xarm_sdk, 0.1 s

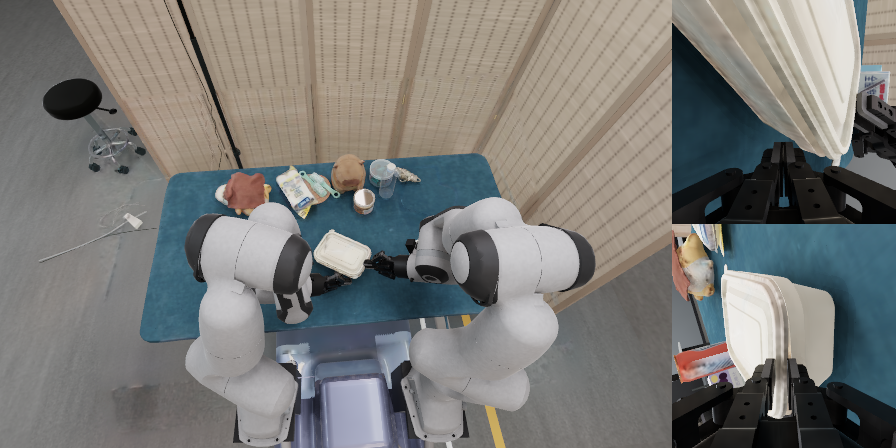R 365 -83 91, 31 80 -52, -31 -43 -85, 10. L 320 -2 53, 25 -84 -47, 13 -46 88, 1. Camera -99 38 1171, 50 -1 -87, -2 -100 0
right.set_servo_cartesian([365.0, -83.2, 90.6, -121.6, 6.5, -25.0])
right.set_gripper_position(97)
left.set_servo_cartesian([319.6, -1.6, 52.8, 118.3, -0.1, 16.3])
left.set_gripper_position(11)

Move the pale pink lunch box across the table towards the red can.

right.set_servo_cartesian([361.9, -80.4, 89.9, -121.5, 5.2, -24.4])
right.set_gripper_position(0)
left.set_servo_cartesian([318.7, 1.0, 56.6, 117.9, -0.2, 16.5])
left.set_gripper_position(0)
